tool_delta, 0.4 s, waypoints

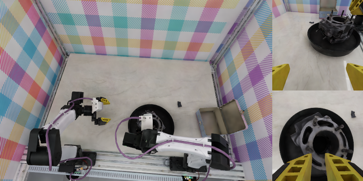R 75 835 237, 12 77 63, 98 -18 3, 20. L -145 868 341, 93 35 11, 12 -1 -99, 93. Camera 1000, 1 88 48, 100 -1 0

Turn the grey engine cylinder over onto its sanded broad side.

R518520487527464463501 L500500500500500500501
